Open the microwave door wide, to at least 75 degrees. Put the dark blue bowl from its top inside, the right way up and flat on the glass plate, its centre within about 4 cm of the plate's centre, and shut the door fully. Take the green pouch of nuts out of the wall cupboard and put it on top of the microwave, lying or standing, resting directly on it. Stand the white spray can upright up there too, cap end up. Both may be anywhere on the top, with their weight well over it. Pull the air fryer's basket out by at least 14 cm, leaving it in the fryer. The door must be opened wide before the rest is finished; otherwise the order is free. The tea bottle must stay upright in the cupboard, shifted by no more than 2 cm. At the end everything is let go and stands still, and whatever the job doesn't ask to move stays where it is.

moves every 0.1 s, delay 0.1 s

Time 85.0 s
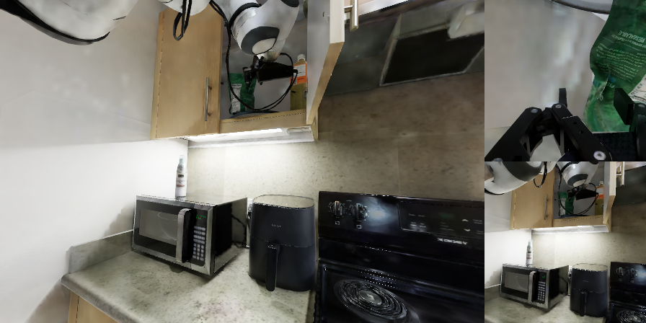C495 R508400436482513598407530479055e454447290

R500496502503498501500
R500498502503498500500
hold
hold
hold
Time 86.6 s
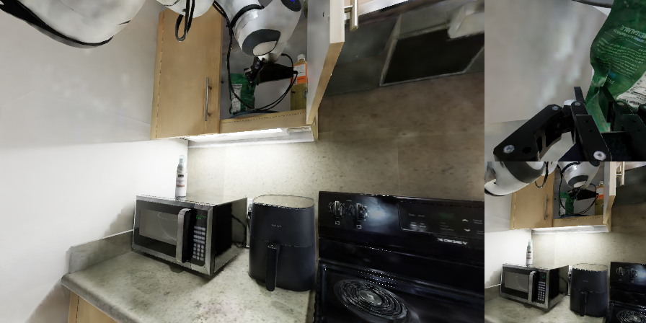C495 R508399437480510598407531478019e454448291

R500501499499501501486
R500501499499501500493
R500501499499501500494
R500501499499501500494
R500501499499500500495
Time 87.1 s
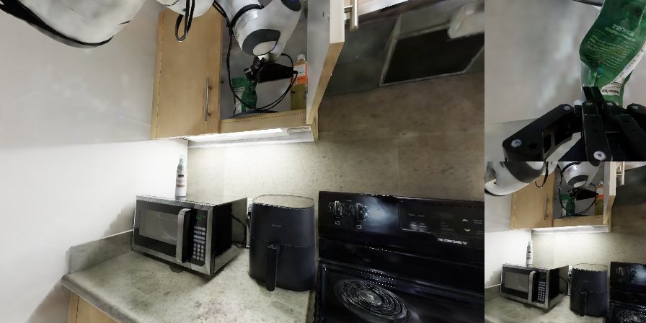C495 R508399436480510598407530478005e454448291

hold
hold
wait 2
R498492496
R497482492
R495473488
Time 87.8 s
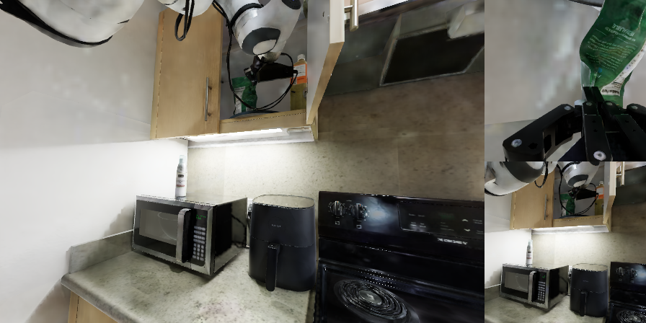C495 R508398436481511598407530478004e454447291

R494465485
R495471489
R498480493
R500489498
R502494500
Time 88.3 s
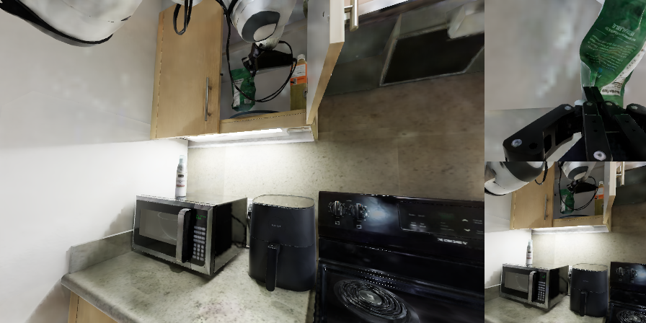C495 R506391432481512597407530478004e454447290

R502495500
R502495500
R502495501
R502496502
R501497502
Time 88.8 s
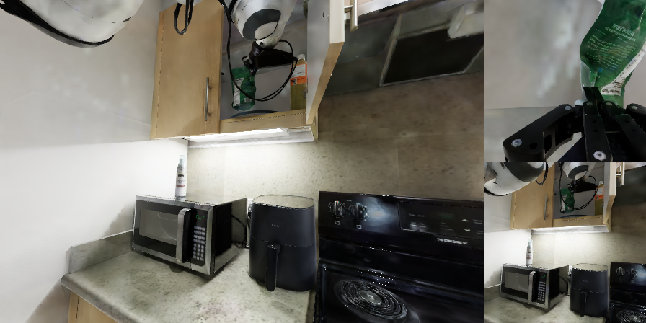C495 R506390432481512597407530478004e455448290

R500498502
hold
hold
hold
hold
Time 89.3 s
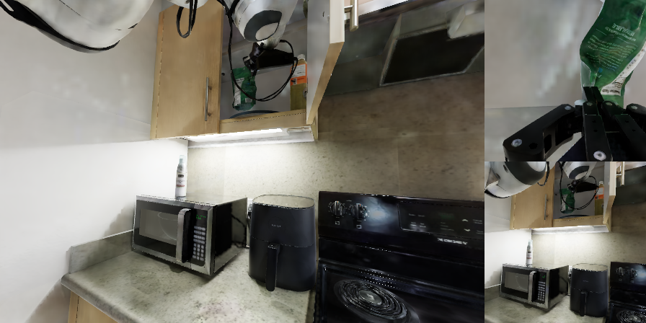C495 R507390432481511597407530478004e456448292

hold
hold
hold
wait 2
R494501486
R488501472
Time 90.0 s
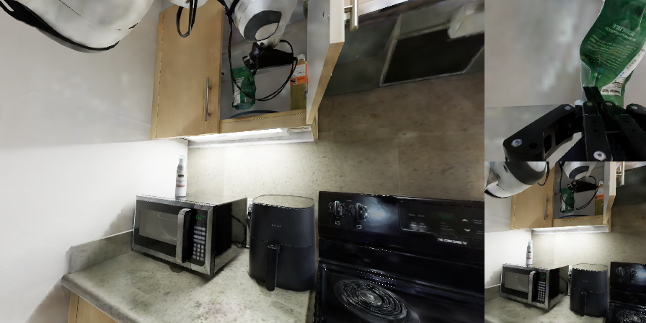C495 R506389432480511597407530478004e455447290

R486502467
R481503457
R477506452
R474510448
R479513458
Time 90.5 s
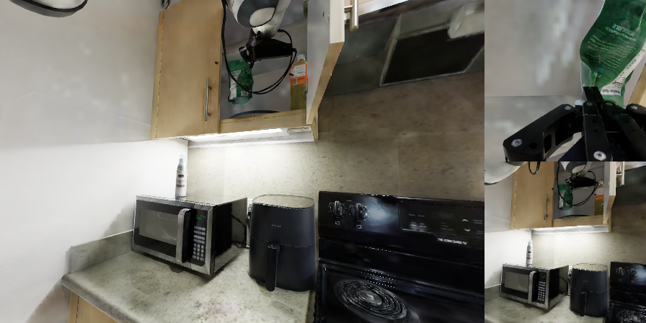C495 R502386422479510597407529477004e449443281

R478517458
R477520457
R475521454
R480519461
R476525466500501498496
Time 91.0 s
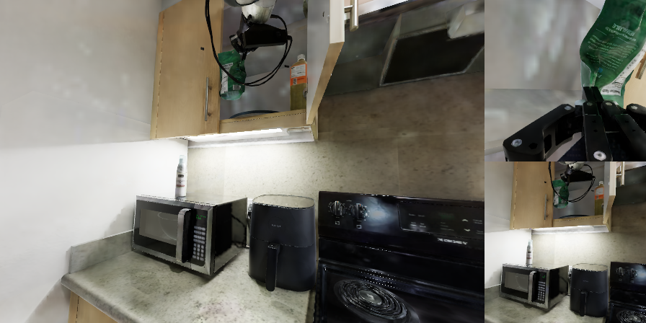C495 R493387408479510597407528476004e438438265

R473533472501500498496
R469540475501499498496
R477535481
R478538488500500498496
R477540494501500498496
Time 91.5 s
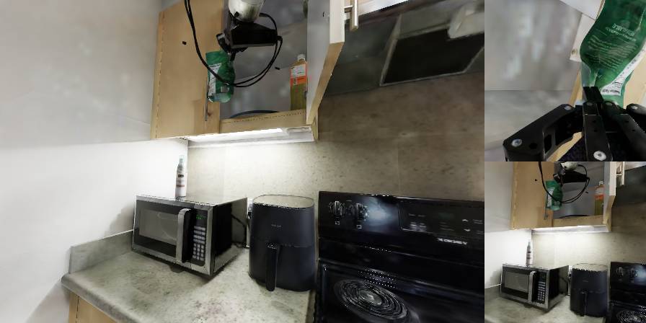C495 R484395401475511596408528473004e431437255

R474545500501499498496
R479539500
R479540501501500498496
R478540500501500498496
R475543501501499497496
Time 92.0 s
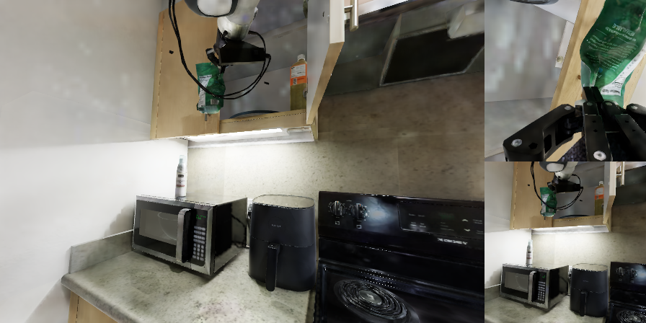C495 R474408404471511595409528469004e427437250

R480536499
R481538499501500497496
R482540500501500498496
R480546501501499498496
R484539500
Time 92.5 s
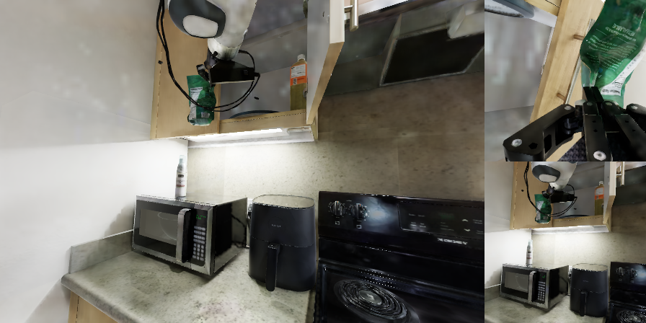C495 R465420406466510594411528465004e426437248

R487542500500500497496
R489544500500500496496
R489549501499500496496
R491541499499501497496
R493543500499501497496
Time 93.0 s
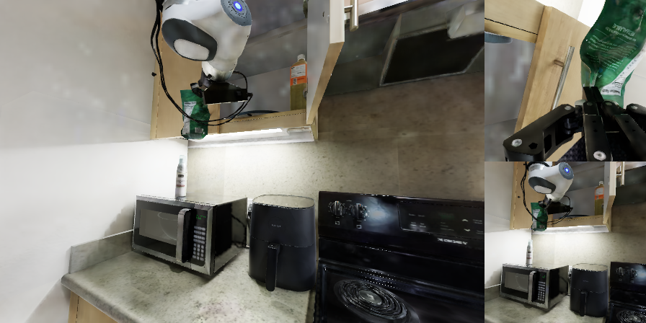C495 R460434409463512592412528461004e426438247

R495546502499500496496
R496552503499500496496
R497544503499500496496
R497546504499500496496
R497547505498500496496
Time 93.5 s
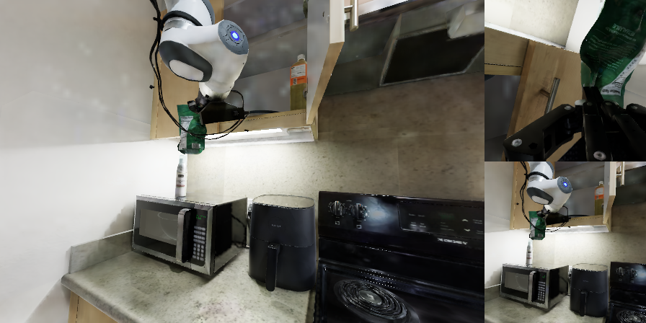C495 R458447411461514591413528459004e426437248

R496552505498499496496
R497544504498500496496
R496546505499499496496
R496547505499499496496
R495552506499499496496
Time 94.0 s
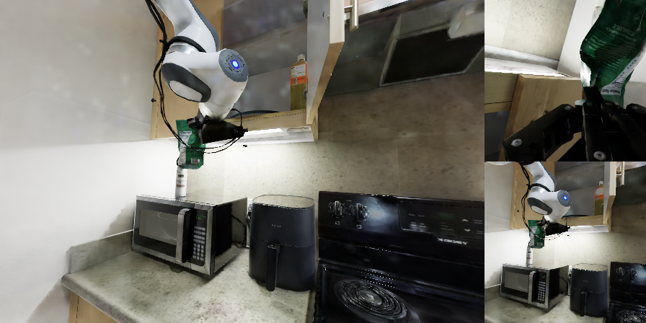C495 R457461414460516590414528457004e428437252

R495544504499499497496
R499543510499498497496
R503541515501497497496
R506543520502496497496
R506535517502496497496
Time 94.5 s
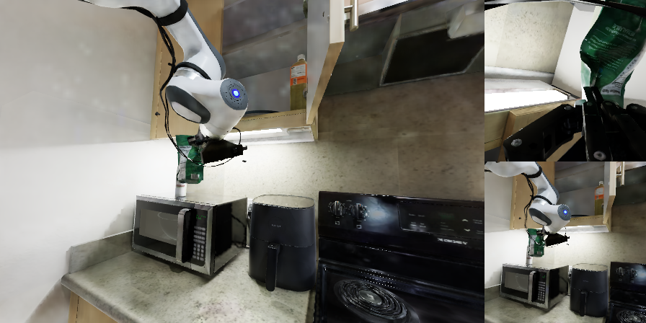C495 R457476418458518589415528455004e432437259

R514527524503496497496
R520519530505496498496
R525515537507495498496
R522514531506496498496
R522516531506496498496
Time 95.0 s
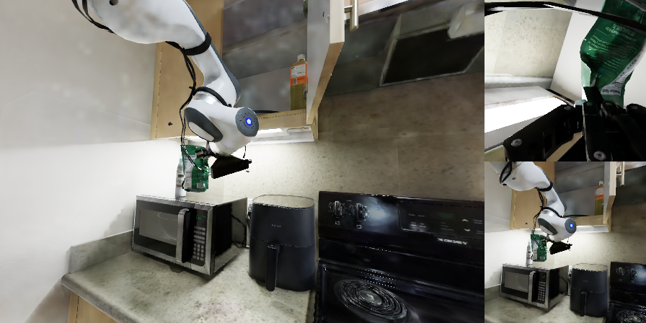C495 R462485428454514588418530452004e439439272

R520515529505497498496
R518513527505497498496
R516511524505497498496
R513510520505497498496
R509511513504498498496
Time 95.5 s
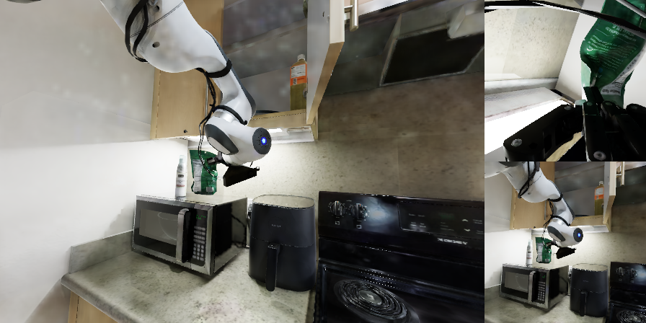C495 R469488438451509587419532451004e445442283

R505513507503499498496
R502513503502499498496
R500513500
R500513499501499497496
R500513499501499497496
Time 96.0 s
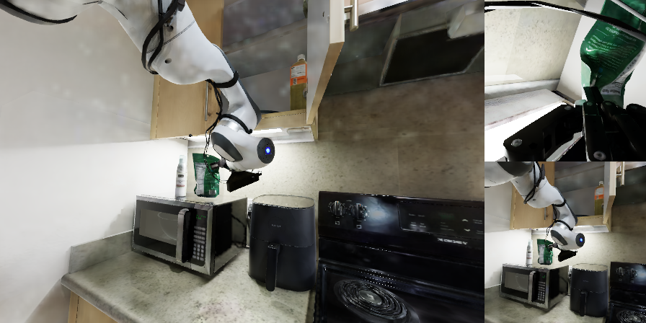C495 R470492440450508586419532451004e447444287

R500511499
R500509498
R500506498
R500505498
R499504498
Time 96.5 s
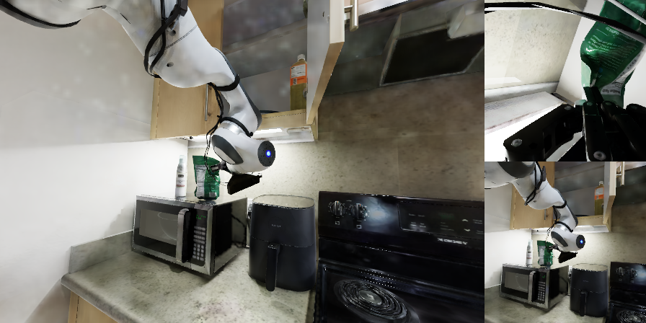C495 R470494440450508586419532450004e448445288

R499504498
R499504498
R499504498
R499503498
R498502498
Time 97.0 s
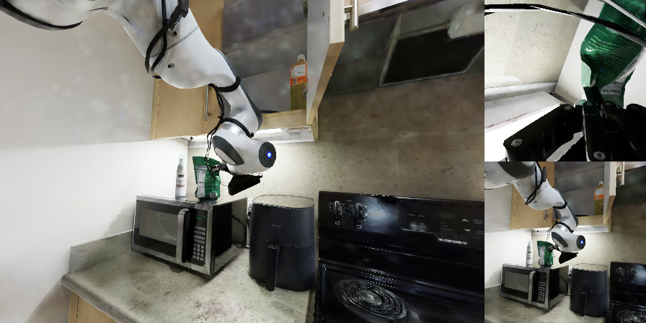C495 R471494440450508586420534450004e448445289

R498501498
R498501498
R498501498
R498501498
R498501498
R498501498
R499501498
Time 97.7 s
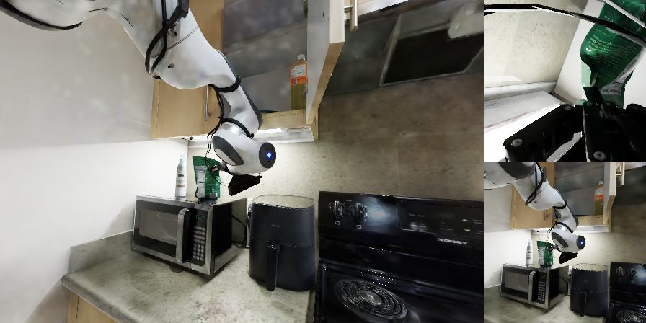C495 R470495440450508586420534450004e448445288

R499501498
R499501498
R500501497500500500540
R500501497500500500540
R508499484500500500540
R516497472500500500540
R519496468500500500538
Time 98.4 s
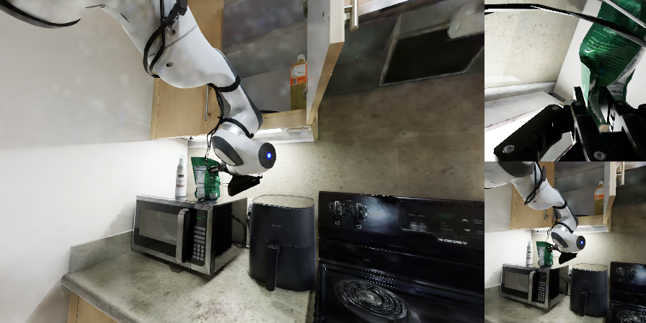C495 R471495438450508586420534450028e448444287

R521500461497502500529
R519504457493504499520
R515507458491504499511
R512512457486508500500
R511517458480512501500
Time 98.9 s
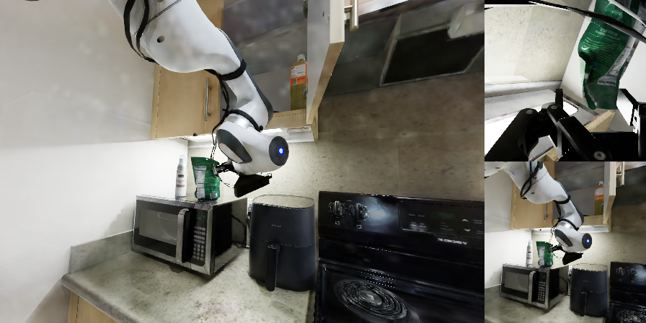C495 R479495426454510588418532453062e445441279

R509521458477515502500
R508521457476516502500
R507522457475517502500
R507522458475517502500
R508522459475517502500
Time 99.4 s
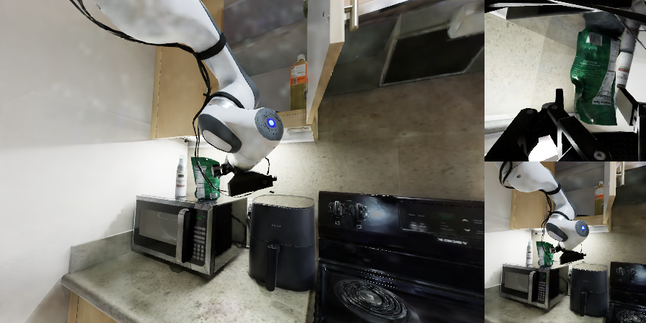C495 R483504409471535589408518464061e437437265

R509521460476518501500
R512522462476518501500
R515522463477519501500
R520525468478520501500
R525527472479521501500
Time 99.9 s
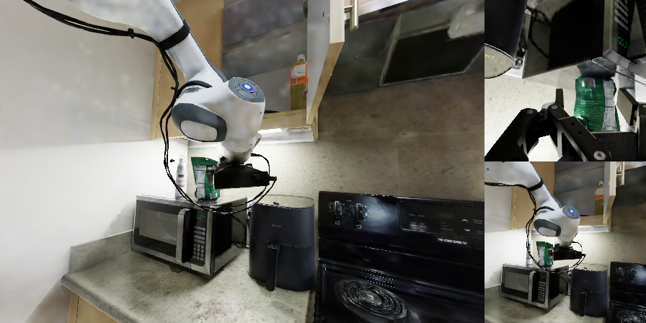C495 R486513395487559580402506480061e430437256

R530531481480521502500
R534534489482520502500
R533529497486517501500
R536531506489516501500
R538533512490516501500
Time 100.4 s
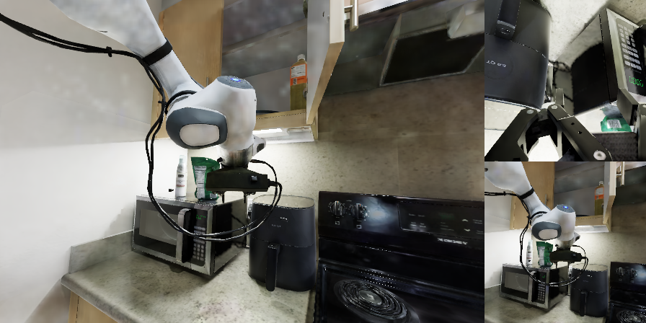C495 R493524388499574568400501498061e429437258

R541535517490516501500
R535526520493512500500
R537525523494512500500
R539526525494513501500
R542529525493515501500
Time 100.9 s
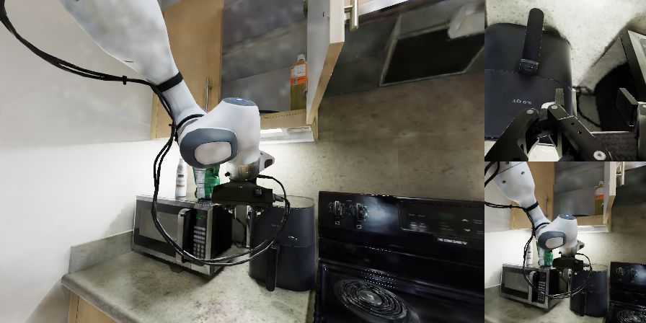C495 R504538388507582557401499514061e436438268

R536524525495512501500
R536526526495512501500
R538528527495513501500
R541531527495514501500
R535524525497512500500
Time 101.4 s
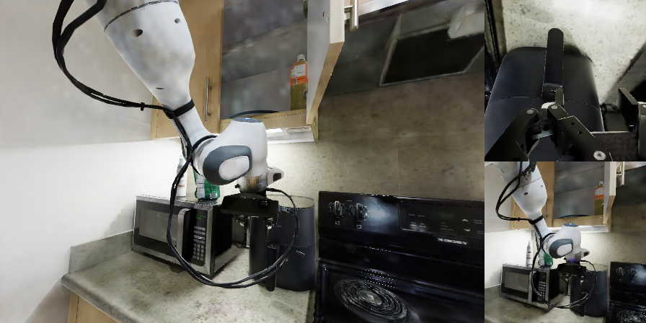C495 R512548391512587548404499527061e444440277

R534527527498510500500
R532530529498509500500
R530530531498508500500
R527534533500507500500
R524534534501505499500
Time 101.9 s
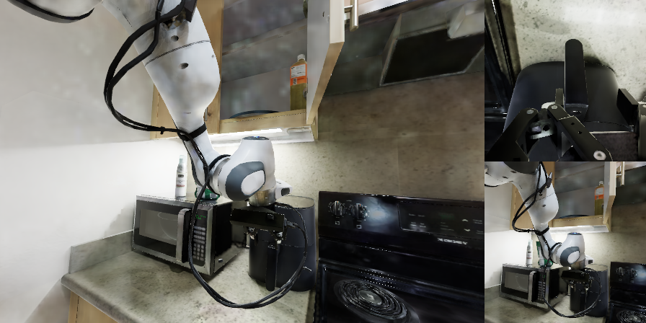C495 R520560394515590540407499537061e453445286

R521532533501504499500
R518522529502503498500
R516517528502502498500
R515513526502502498500
R514512524502502498500
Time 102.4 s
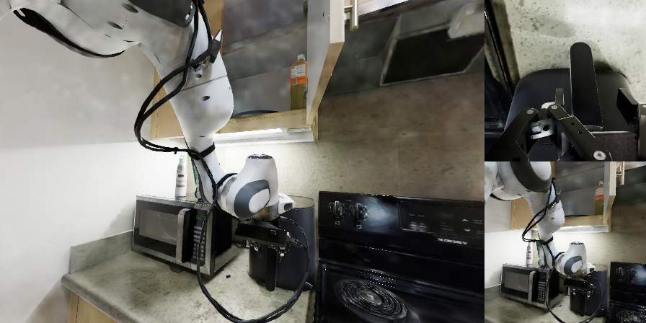C495 R524571399515591539408499539061e459451294

R514511523503502498500
R513510522503502498500
R512510521503502498500
R511509521503501498500
R511508521502501498500
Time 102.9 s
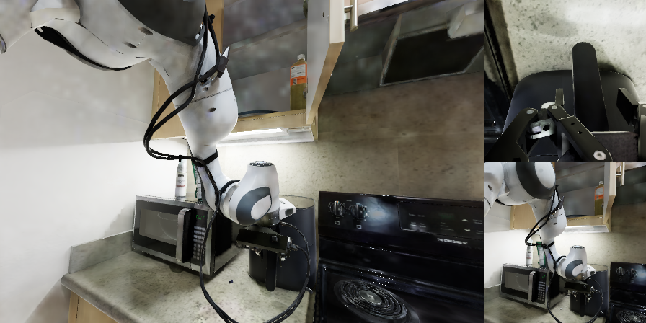C495 R525575401515591539408499540061e461454297

R511507521502501498500
R510504520503501498500
R510502518503502498500
R510501517503502498500
R509500516502502498500
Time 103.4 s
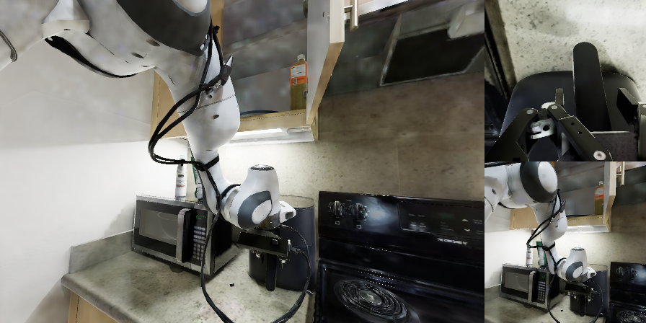C495 R526577402516591539408499539061e463455299

R509499516502502498500
R509499516502502498500
R507500513
R506502509
R504502505
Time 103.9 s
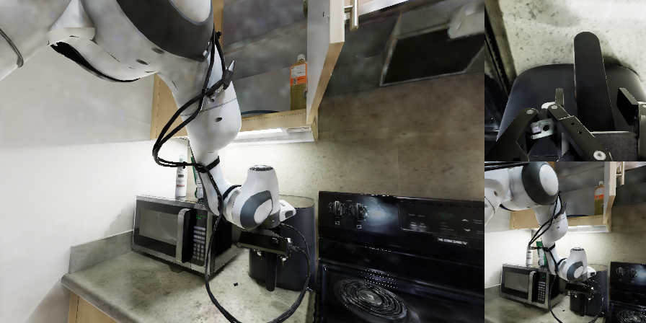C495 R527577406517590540409500541061e463456300

R502501502
hold
R499498499
R498498498
R498498498
R498498497
R499498497
R499498497
R499498497
R498498497
R498498497500499501460
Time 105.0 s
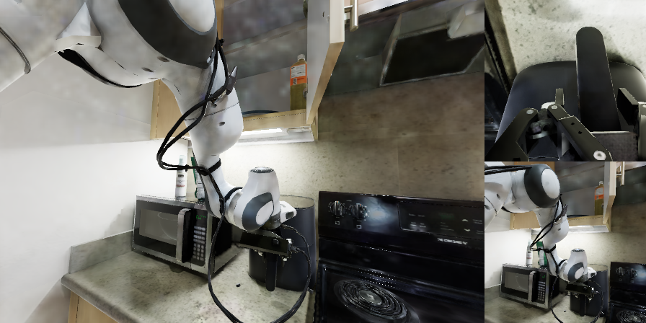C495 R528577407518590540409500541061e464458301

R498499497500499501460
R498499497500499501460
R498500497500499501460
R498500498500499501460
R500500497500500501464
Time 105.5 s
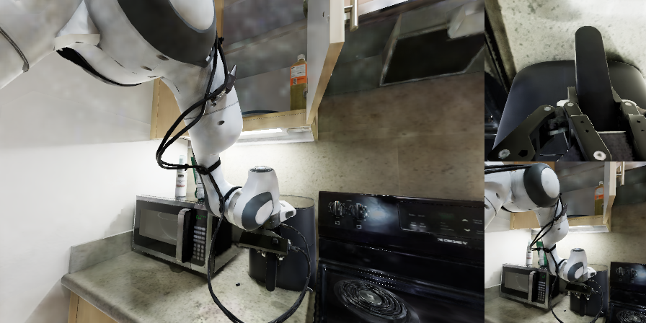C495 R528577407518590540409500541036e464457301

R500501497500499500464
R500501497500499500464
R500501498
R500501498
hold
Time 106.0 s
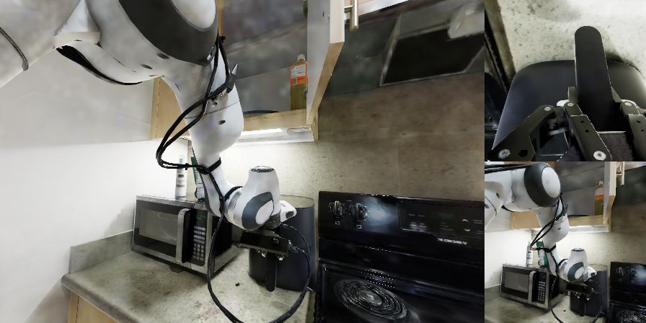C495 R528577406517590541408499540035e464457300

hold
R496501489
R491500479500502500490
R486500467
R481501458
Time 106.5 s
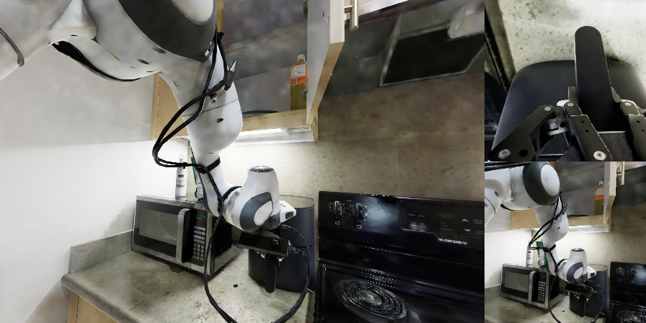C495 R526577404517590541408499540035e464456299

R479501452
R483500462
R483500461
R482500460
R482500459
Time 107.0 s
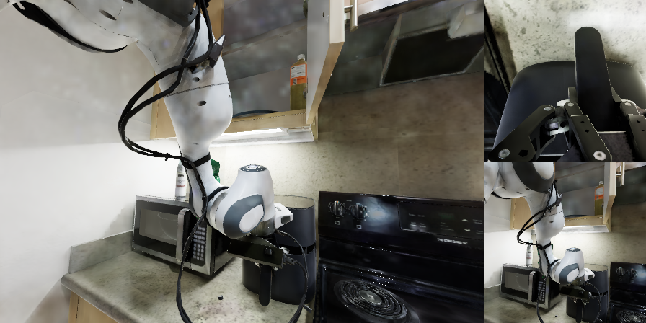C495 R520577390517590540409499541035e460450291

R485500466
R487499469
R489499474
R490499478
R492499481
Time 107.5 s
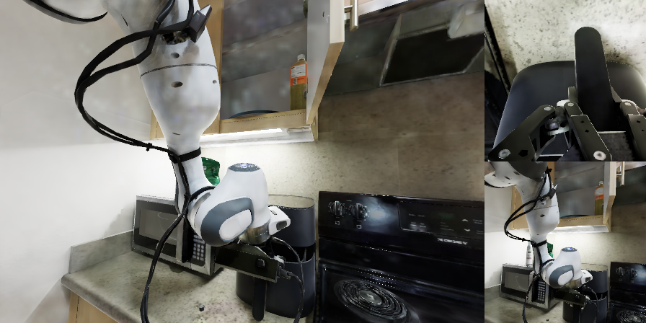C495 R515577378517590540409499541035e457446284

R494499485
R495499489
R496498491
R497498493
R497498493
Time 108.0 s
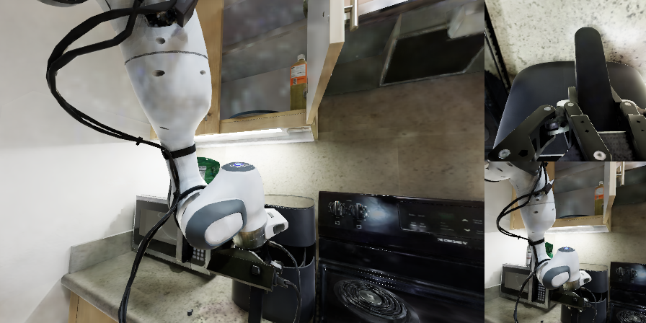C495 R512577372517590540409499541035e455444280

R497498494
R499498497
hold
R501498502
R502498503
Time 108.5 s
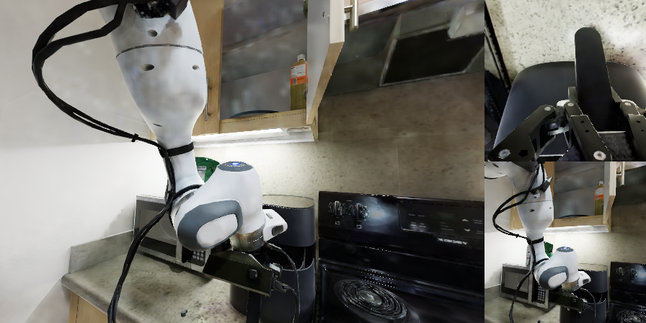C495 R511578369517590540409500541035e454443279

R502498504
R502498504
R502498504
R502498504
R502498504
R502498504
R502498504
R502498504
R502498504
R502497504501500500534
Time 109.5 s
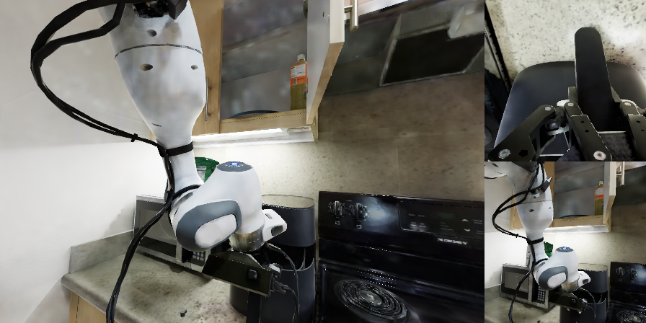C495 R511577369518590540409500541035e454443279

R501496503501500500534
R500487499501500500534
R496481494500499500527
R492474487499498501519
R488469483497498501510
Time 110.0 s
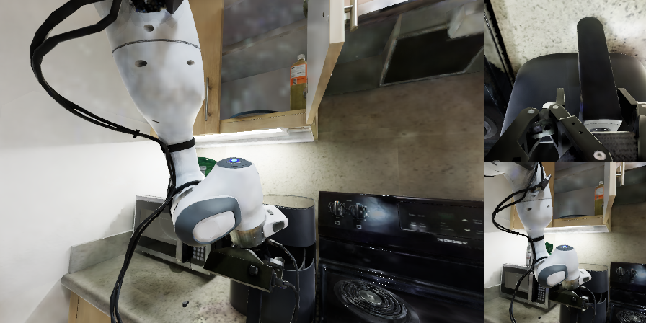C495 R512574369519589542410499543064e452442277

R487455478497497501500
R488442474497497501500
R492430474497497500500
R497424474497498500500
R500422475
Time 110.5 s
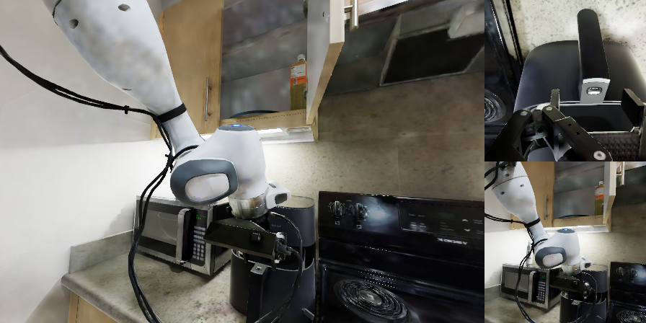C495 R512556364518589542409499542070e430439272

R501423477
R502425478497500502500
R503428478497500503500
R500452483497501503500
R497475486497501503500
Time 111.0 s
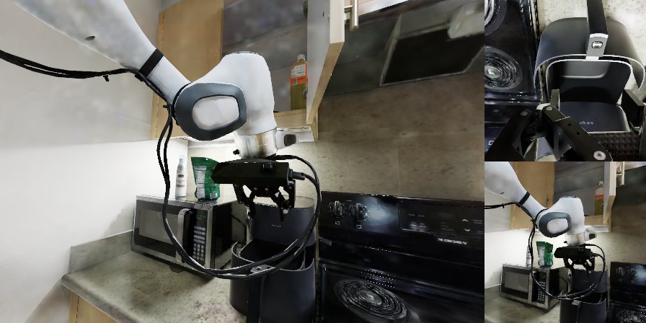C495 R516524359520588544408501540070e408441266

R494495490496501504500
R493504491495501504500
R494505492496501504500
R495504492496501504500
R496502494497501504500
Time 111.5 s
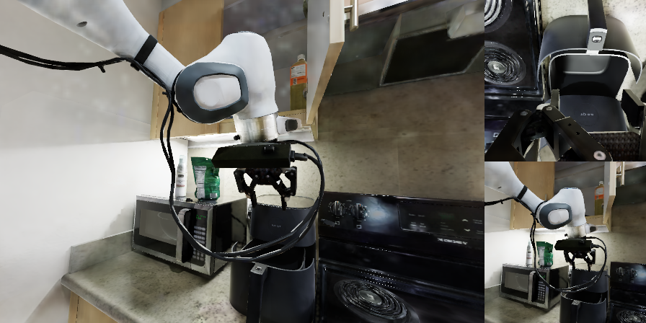C495 R516523357520588542408501540070e405442265

R498500496498501502500
R499498499
R499498501
R499499501
hold
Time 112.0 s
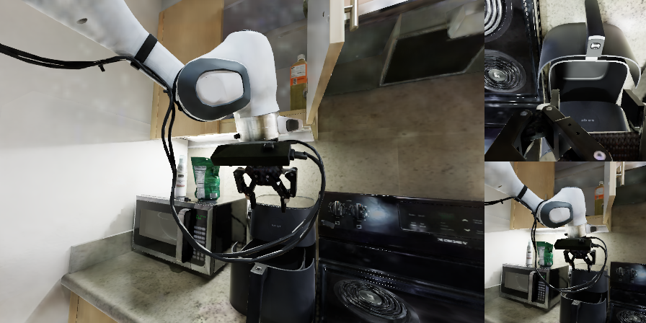C495 R515523356518590540409500541070e406442265

hold
hold
hold
hold
hold
